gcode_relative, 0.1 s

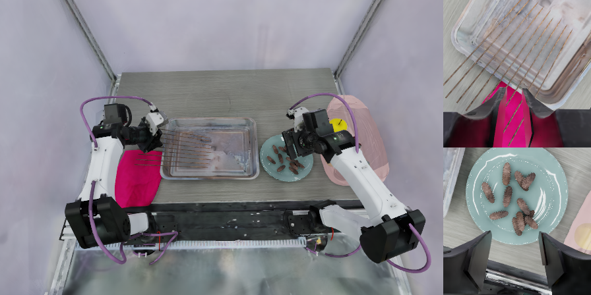R 242 -243 160, 54 14 -83, 32 -94 5, 61. L 296 252 175, 42 -61 -68, -86 -51 -7, 18. Camera -154 37 941, 47 -1 -88, -5 -100 -1

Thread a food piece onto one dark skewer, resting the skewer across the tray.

T1 G91 G1 X-1.4 Y1.3 Z-1.5 A0.0 B0.5 C0.4 S60.0
T2 G91 G1 X11.5 Y5.1 Z-4.6 A2.4 B1.0 C-2.7 S18.1
